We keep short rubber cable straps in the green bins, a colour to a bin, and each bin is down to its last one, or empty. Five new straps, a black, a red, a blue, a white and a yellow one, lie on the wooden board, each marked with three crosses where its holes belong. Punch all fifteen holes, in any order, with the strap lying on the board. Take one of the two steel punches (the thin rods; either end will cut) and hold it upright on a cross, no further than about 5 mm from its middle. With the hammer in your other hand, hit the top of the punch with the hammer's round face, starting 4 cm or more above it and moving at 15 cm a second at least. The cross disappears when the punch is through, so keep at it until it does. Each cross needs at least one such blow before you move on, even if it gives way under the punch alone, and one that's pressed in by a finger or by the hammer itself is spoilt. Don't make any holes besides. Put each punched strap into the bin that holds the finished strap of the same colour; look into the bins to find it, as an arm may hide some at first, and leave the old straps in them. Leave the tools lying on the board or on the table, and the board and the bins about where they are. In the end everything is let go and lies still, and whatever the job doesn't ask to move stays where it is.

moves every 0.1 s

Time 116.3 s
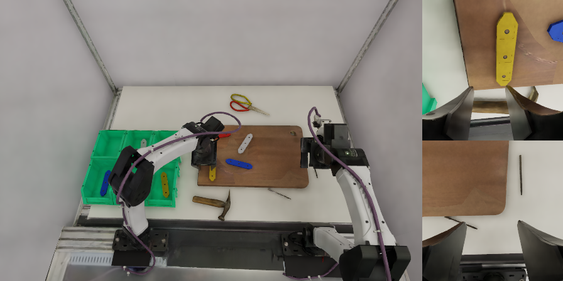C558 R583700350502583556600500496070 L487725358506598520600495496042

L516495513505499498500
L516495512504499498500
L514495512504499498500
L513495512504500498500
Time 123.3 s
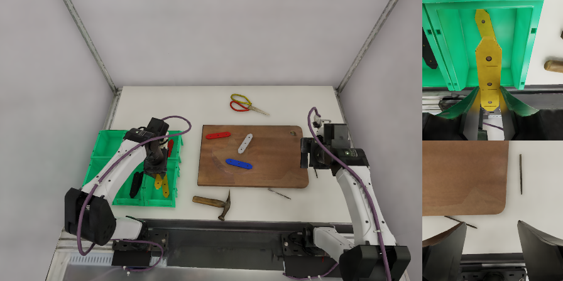C558 R583700350502583556600500496070 L444713343498599516600503496024

L498503496501500497490
L499501496501500497490
L501498497502500496490
L501497496501499496490
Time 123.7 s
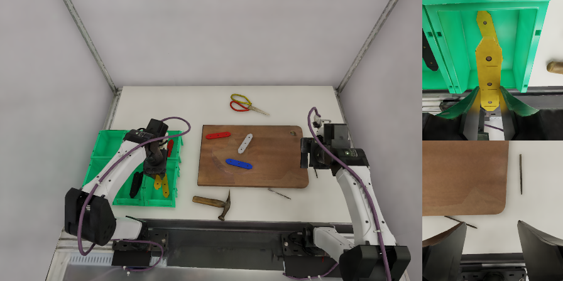C558 R583700350502583556600500496070 L443714343498599516600503496024

L501497496501499496490
L501497495501499497490
L501497496
L501498497
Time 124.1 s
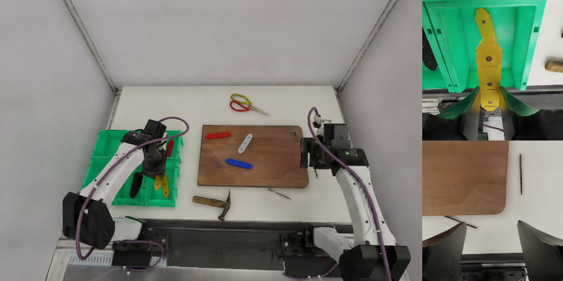C558 R583700350502583556600500496070 L444713343500598518600501496024

L501500498
L500501498
hold
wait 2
L500514498
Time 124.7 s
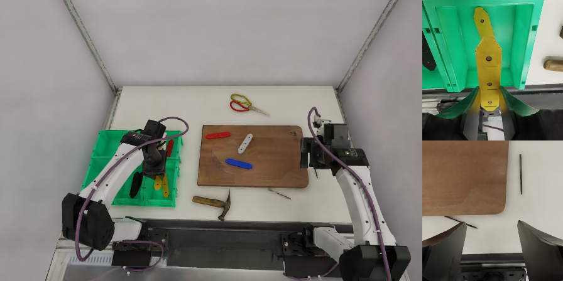C558 R583700350502583556600500496070 L444713342501598517600500496024

L500528497
L500540499
L502542505
L504537512504500499490
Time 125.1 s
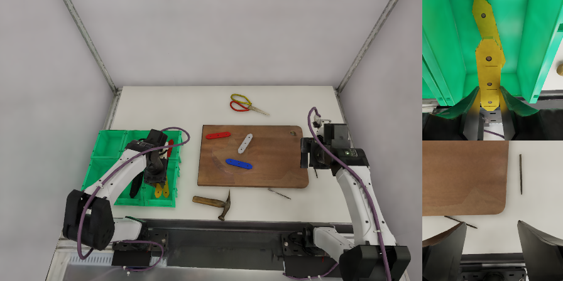C558 R583700350502583556600500496070 L443725338500599513600501496024

L504536515504500499490
L504529515504499499490
L504523514504499498490
L503513512504500499490
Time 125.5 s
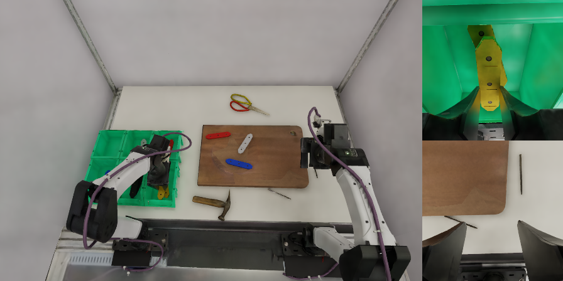C558 R583700350502583556600500496070 L443734340500599514600501496024

L503506509504500499490
L503503507503500499514
L502502505502500500512
L501502504501500500512
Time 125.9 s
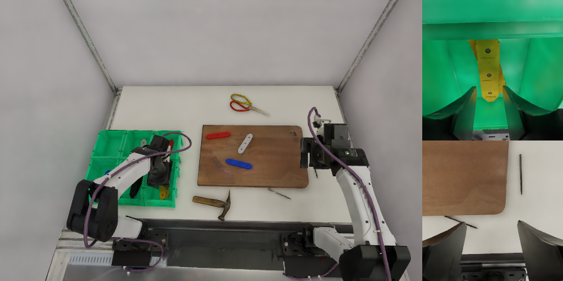C558 R583700350502583556600500496070 L443734341501599516600500496035

L501501503
L501501503
L501501502
hold
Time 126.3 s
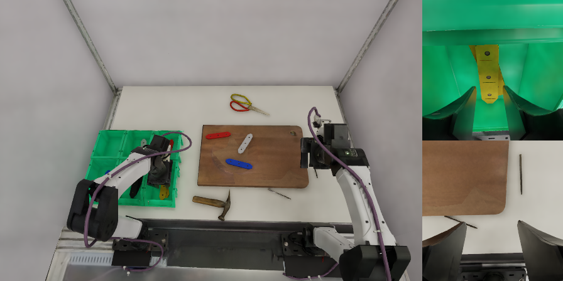C558 R583700350502583556600500496070 L444735342501599517600500496036

L501486500
L500470500
L502450502
L504434505
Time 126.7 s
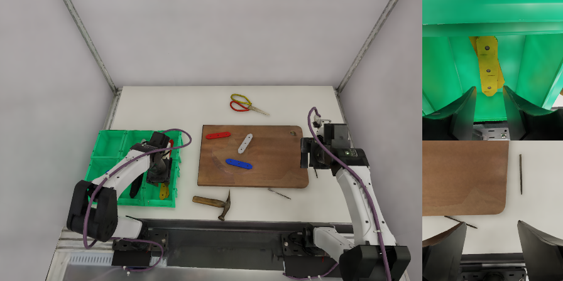C558 R583700350502583556600500496070 L444728344501599517600500496036

L511437510502506499500
L516449511501512499500
L522470513500518499507
L526484517499523500507
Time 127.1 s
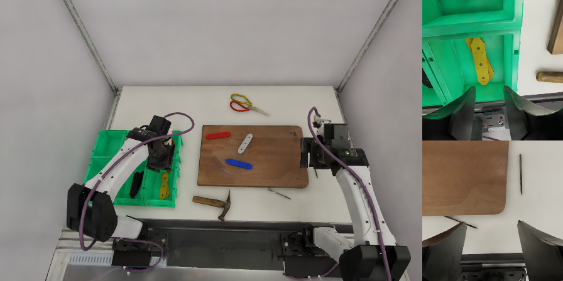C558 R583700350502583556600500496070 L449714350504597522599498488040

L529493522500525499505
L532493527503526498500
L534491531505527497500
L536490535507527496500
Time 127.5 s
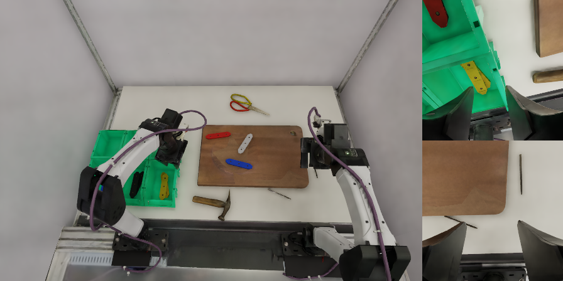C558 R583700350502583556600500496070 L457715357509598519594498466042

L537491538508527495500
L538492538509527495500
L538493538509528494500
L539494539509528494500
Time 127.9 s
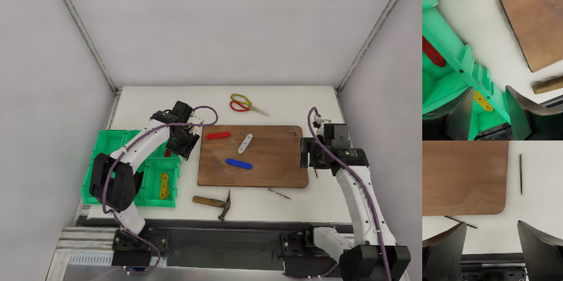C558 R583700350502583556600500496070 L465715366515597520586497448042

L539496539509528494500
L540498538509528494500
L540499537509529494500
L540500536509529494500
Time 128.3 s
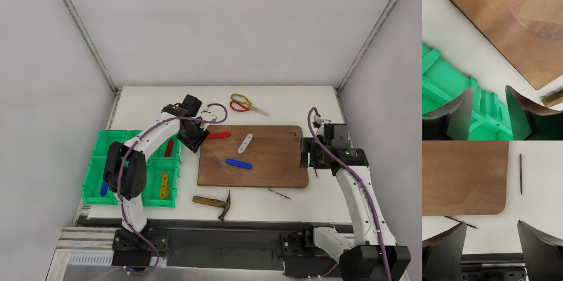C558 R583700350502583556600500496070 L474718376523595520571497430042

L541500537509529494500
L541501536509529493500
L541501536508529493500
L540501534508529493500
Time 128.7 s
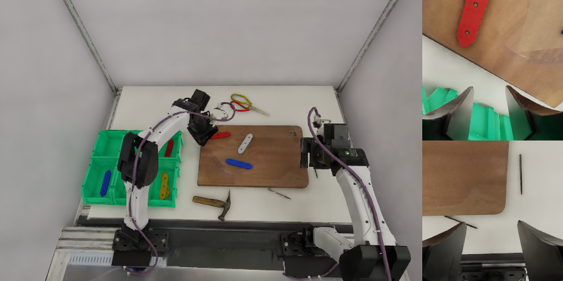C558 R583700350502583556600500496070 L483722387531593518553499415042

L532497524507522494500
L529496518506521495500
L526495514505519496500
L528494517505519495500
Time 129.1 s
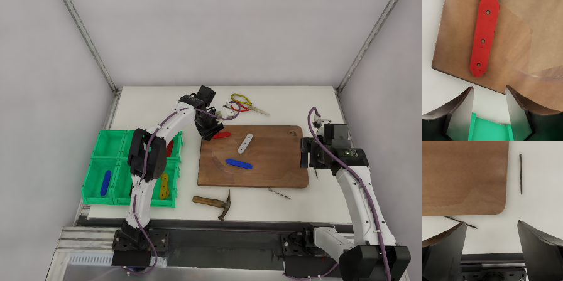C558 R583700350502583556600500496070 L491724396538591517536503407042

L522496512503516496500
L518498506501514497500
L516496503501512497500
L516494503501511497500
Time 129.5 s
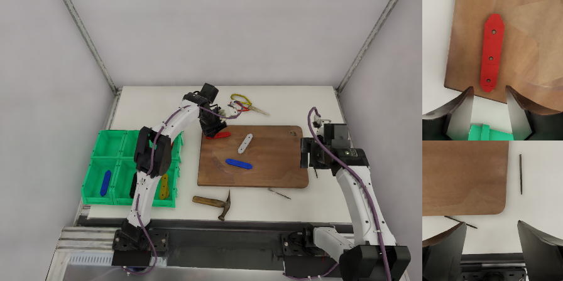C558 R583700350502583556600500496070 L494726400540590515527504404042

L515494502501510497500
L515495502501510497500
L515495501501510497500
L515495501500510498500
